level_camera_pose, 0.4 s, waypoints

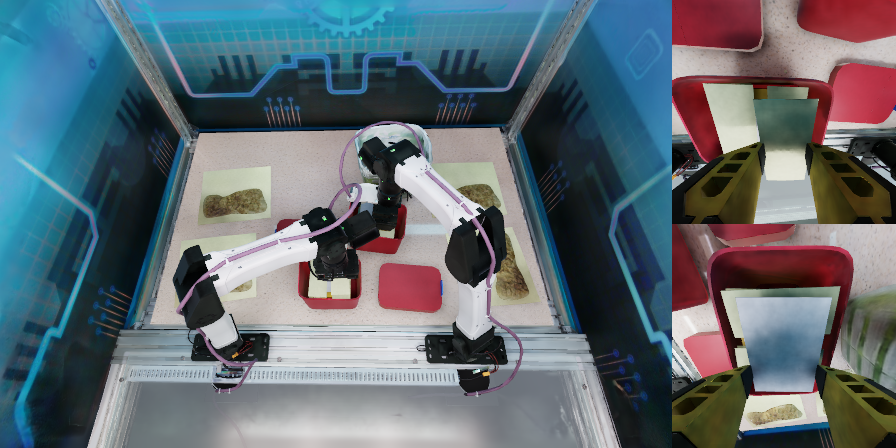R 102 829 479, -1 100 3, 16 -3 99, 63. L -21 820 308, 7 100 3, 100 -7 1, 41. Camera 975, -3 88 48, 100 4 0
R525707370499600503516497599063 L495705327507600503600493501041

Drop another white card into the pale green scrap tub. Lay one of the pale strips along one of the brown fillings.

R528687383490596525546482587052 L472703344509600505595493470031
